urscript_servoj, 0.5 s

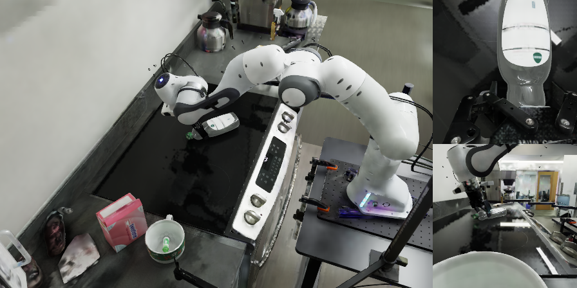R joints 3 56 -4 -68 -17 107 -42, 679 -77 24, -28 -34 -90, -76 65 -1, 85. Camera 207 980 1084, 26 -67 -70, -93 -36 0
servoj([0.0522, 0.9802, -0.0724, -1.1902, -0.2955, 1.8637, -0.7325])
rq_move(0)

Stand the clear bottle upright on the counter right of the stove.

servoj([0.0525, 1.0059, -0.0698, -1.1593, -0.2760, 1.8621, -0.7381])
rq_move(1)
